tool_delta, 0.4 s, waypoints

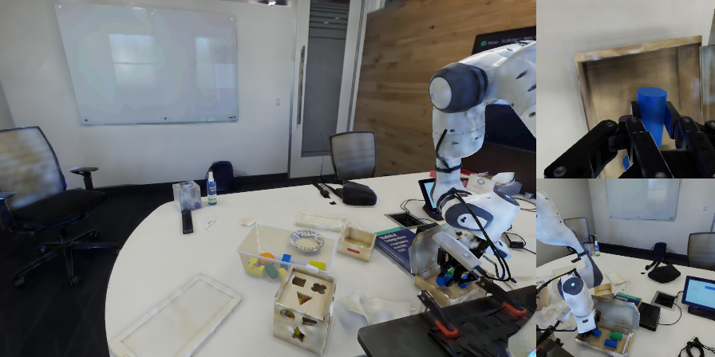R 620 629 712, -15 98 15, -30 -19 94, 29. Camera 679, 1 36 93, 100 -2 0

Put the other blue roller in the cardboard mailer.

R485506520498499499471
